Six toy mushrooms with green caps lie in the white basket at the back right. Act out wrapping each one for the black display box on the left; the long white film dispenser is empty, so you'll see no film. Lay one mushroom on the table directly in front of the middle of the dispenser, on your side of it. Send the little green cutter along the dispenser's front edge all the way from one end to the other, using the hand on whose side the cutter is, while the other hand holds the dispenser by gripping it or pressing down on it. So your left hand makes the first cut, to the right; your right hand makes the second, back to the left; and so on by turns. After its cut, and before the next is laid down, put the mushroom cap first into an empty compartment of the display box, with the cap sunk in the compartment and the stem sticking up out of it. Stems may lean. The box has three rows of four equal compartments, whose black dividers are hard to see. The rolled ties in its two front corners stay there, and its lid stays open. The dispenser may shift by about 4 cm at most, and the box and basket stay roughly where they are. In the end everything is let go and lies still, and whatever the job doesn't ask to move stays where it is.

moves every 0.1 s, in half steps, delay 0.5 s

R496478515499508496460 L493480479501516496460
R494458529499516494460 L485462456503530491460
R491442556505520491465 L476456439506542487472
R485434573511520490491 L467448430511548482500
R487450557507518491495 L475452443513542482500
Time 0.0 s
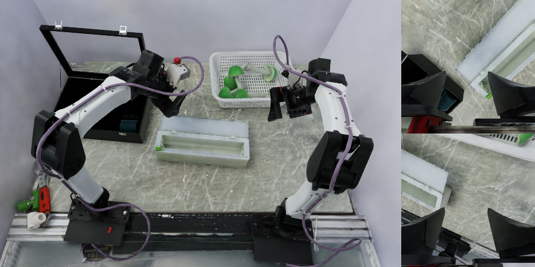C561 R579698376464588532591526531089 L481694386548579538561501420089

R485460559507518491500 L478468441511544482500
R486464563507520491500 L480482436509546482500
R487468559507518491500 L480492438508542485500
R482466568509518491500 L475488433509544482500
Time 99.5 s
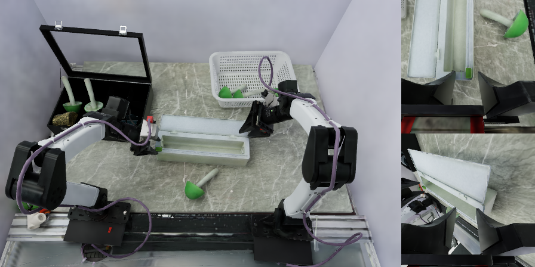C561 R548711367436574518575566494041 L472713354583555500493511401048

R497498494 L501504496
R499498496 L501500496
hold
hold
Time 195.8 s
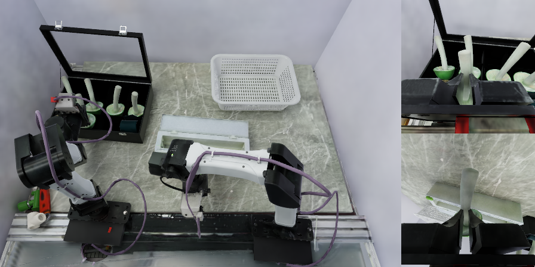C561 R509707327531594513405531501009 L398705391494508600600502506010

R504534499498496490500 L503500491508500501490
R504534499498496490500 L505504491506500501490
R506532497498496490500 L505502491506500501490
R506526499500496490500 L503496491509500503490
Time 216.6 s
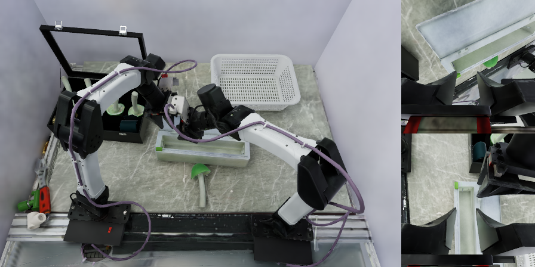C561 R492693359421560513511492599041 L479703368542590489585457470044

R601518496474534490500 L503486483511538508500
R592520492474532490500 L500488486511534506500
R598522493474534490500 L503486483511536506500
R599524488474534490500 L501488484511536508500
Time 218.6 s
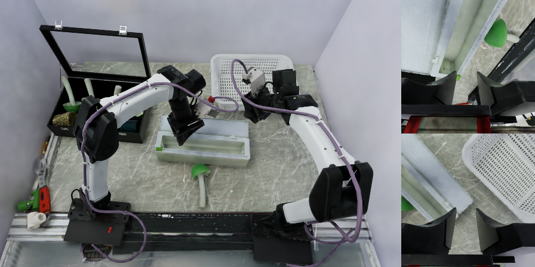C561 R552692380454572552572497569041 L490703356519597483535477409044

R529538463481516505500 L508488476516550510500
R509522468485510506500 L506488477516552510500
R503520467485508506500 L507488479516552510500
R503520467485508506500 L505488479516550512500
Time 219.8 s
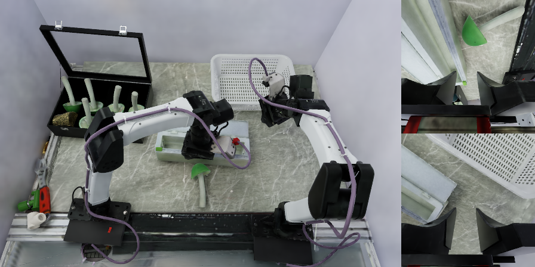C561 R568699378467578554585500552041 L500704344504600493471494404044

R499496504 L501496482518550511500
R499496504 L505494483518550509500
R499496504 L507496483519552507500
R499498506 L507494483519552507500
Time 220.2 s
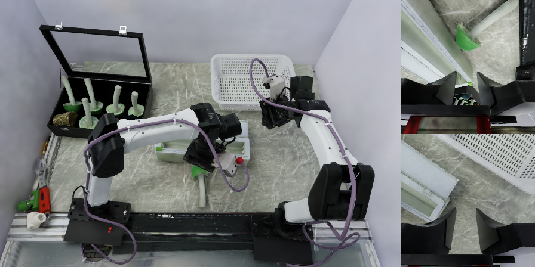C561 R569700375467579552586503551041 L504704339499600499448499415044

R501498506 L509494482519552505500
R501498506 L512490484519552503500
R501498504 L512488486519552503500
R501498504 L512486486521552503500
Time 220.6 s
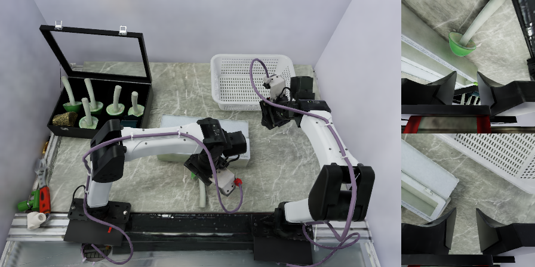C561 R568699375466579552586503551041 L506706334495600506429500430044

R501498504 L514484486520552501500
R501498504 L514484484520552501500
R501498504 L516482483518552499500
R501498504 L520484485517548495500
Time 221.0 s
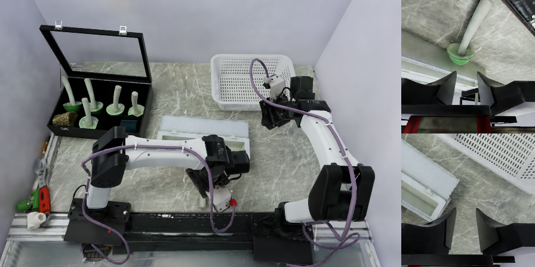C561 R568699375466579552586503551041 L508709328493599513413500450044

R501498504 L520486489517542491500
R501498504 L518482497515530492500
R501498504 L509484503511520492500
R501498504 L503484508509512494500
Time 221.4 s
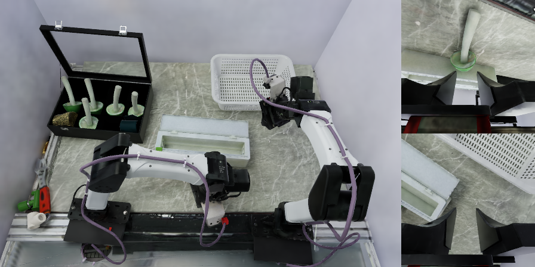C561 R568699375466579552586503551041 L511713323493598520404498474044

R501498504 L495490509508508497500
R501498504 L493488507508506497500
R501498504 L495488505508504497500
L493488505506504499500
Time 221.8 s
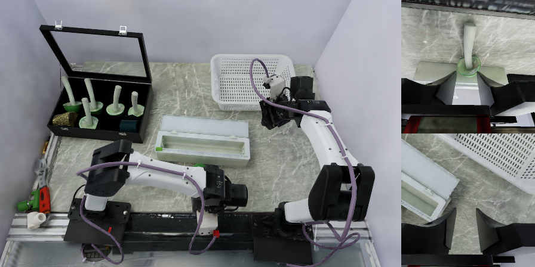C561 R568699375466579552586503551041 L513716319497597525400499492044

L493490505506504499500
L493490507506504499500
L493488507506504499500
L495482509506504499500
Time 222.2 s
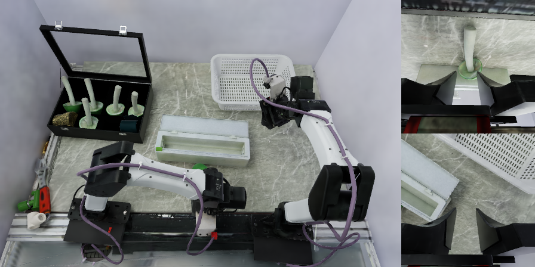C561 R568699375466579552586503551041 L513718319497597526400498496044

L495480509506504499500
L495480509506502499500
L495480509506502499500
L495480507506502499500
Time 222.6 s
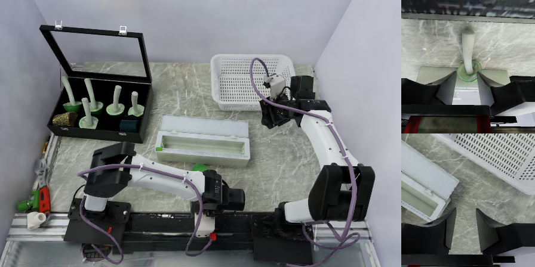C561 R568699376466578552586503551041 L512720319497596526400498496044

L495482505
L494484503
L492488503
L492496501
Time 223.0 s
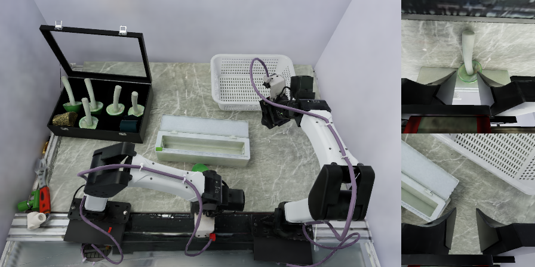C561 R568699376466578552586503551041 L513720319497596527400498497044

L494502501
L496504501
hold
hold
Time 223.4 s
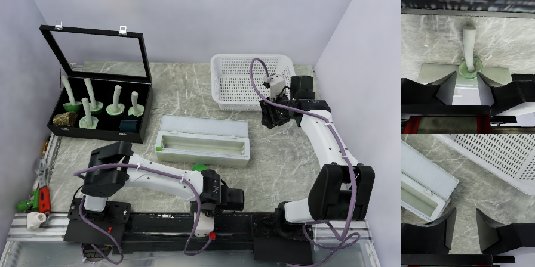C561 R568699376466578552586503551041 L513718320499596529400500498044

hold
L508528497499498496500
L515550496499498492500
L523562494498496490500
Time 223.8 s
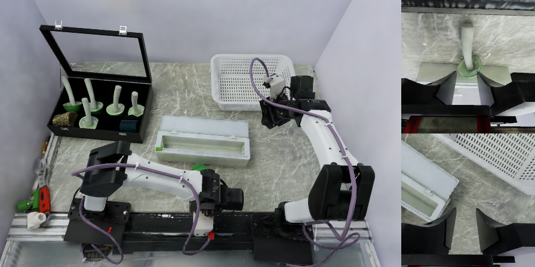C561 R568699376466578552586503551041 L512717320499596529400499498044

L527562494498496490500
L527558494499498492500
L519556495
L515546496
L514540496
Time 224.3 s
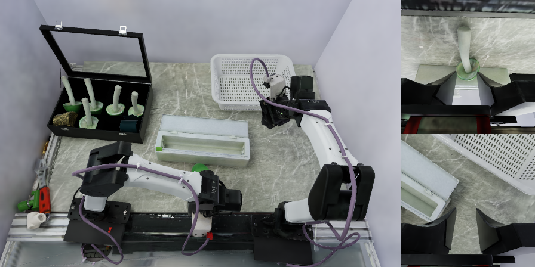C561 R568699376466578552586503551041 L511720320498596529400498498044

L510536496500498498500
L505536495
L503536495498498502500
L503538495
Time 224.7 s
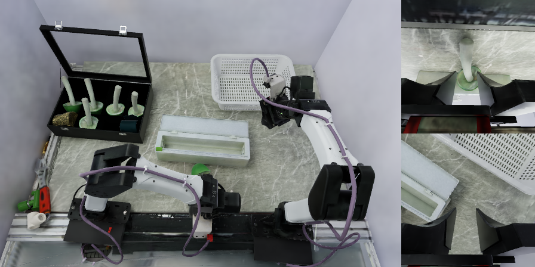C561 R568699376466578552586503551041 L512726320499596529400500498044

L504534497498498502500
L506530497
L508526497
L508522497
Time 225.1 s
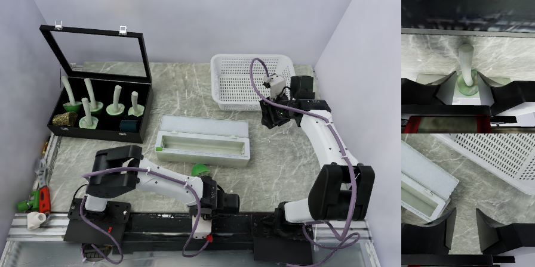C561 R568699376466578552586503551041 L512729319500596529400500498044

L508522497
L508520497
L508520497
L506518497
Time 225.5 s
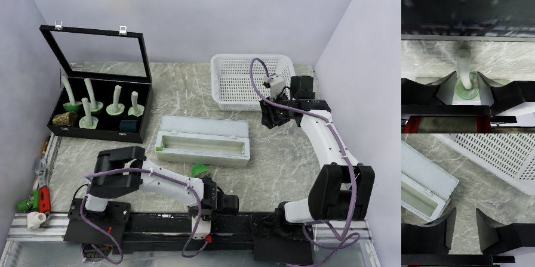C561 R568699376466578552586503551041 L511731319498596529400499498044

L506512497
L506504497
L504500497
hold
hold
